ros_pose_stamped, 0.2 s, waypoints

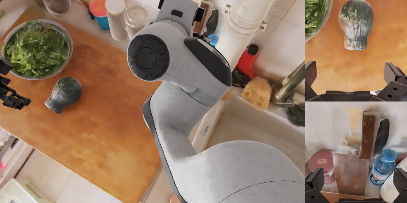R 643 -71 340, 67 -17 -72, -24 -97 0, 85. L 454 357 242, 22 -15 -96, -55 -83 0, 82. Camera 223 -50 940, 34 5 -94, 14 -99 0
right_pose: {position: {x: 0.6425, y: -0.0708, z: 0.3398}, orientation: {x: 0.922, y: -0.114, z: 0.368, w: 0.048}}
right_gripper: {position: 0.0847}
left_pose: {position: {x: 0.4544, y: 0.3575, z: 0.2425}, orientation: {x: 0.949, y: -0.286, z: 0.127, w: 0.041}}
left_gripper: {position: 0.0824}

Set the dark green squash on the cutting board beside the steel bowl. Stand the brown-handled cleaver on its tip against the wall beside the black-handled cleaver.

right_pose: {position: {x: 0.6455, y: -0.0706, z: 0.3399}, orientation: {x: 0.920, y: -0.114, z: 0.371, w: 0.052}}
left_pose: {position: {x: 0.4558, y: 0.3595, z: 0.2437}, orientation: {x: 0.950, y: -0.283, z: 0.124, w: 0.036}}
left_gripper: {position: 0.0825}
